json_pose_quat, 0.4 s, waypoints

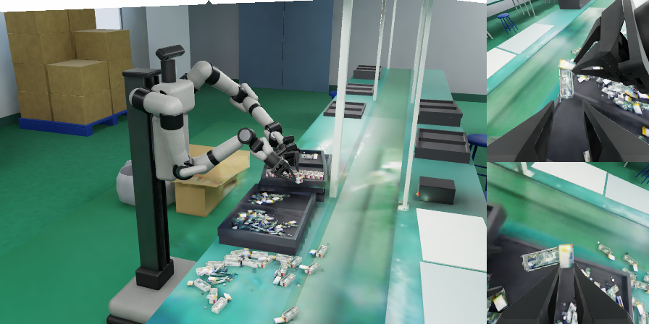R 531 -30 200, 76 9 -65, 29 -94 21, 18. L 508 51 204, 48 -75 -45, -87 -49 -10, 38. Camera 920 -1652 875, -32 88 -34, 94 35 0
{"right": {"position": [0.531, -0.030, 0.200], "rotation": [0.033, 0.890, 0.176, 0.419], "gripper": 0.018}, "left": {"position": [0.508, 0.051, 0.204], "rotation": [0.226, 0.722, -0.454, 0.471], "gripper": 0.038}}

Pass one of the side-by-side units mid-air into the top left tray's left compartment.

{"right": {"position": [0.530, -0.030, 0.199], "rotation": [0.034, 0.890, 0.174, 0.419], "gripper": 0.006}, "left": {"position": [0.532, 0.019, 0.186], "rotation": [0.204, 0.740, -0.432, 0.475], "gripper": 0.039}}
